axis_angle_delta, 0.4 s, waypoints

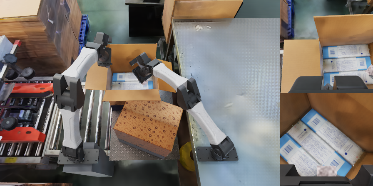R 481 13 283, 37 32 -87, 66 -75 0, 43. L 491 224 421, 50 -5 -86, -5 -100 4, 0. Camera -122 46 1212, 48 -1 -88, -2 -100 0

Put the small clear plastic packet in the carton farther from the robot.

right position: 0.7 0.9 -6.6; rotation: 0.50 -0.57 0.66 3.8; gripper: 3.8
left position: 0.0 0.0 0.0; rotation: -0.27 0.25 -0.93 0.4
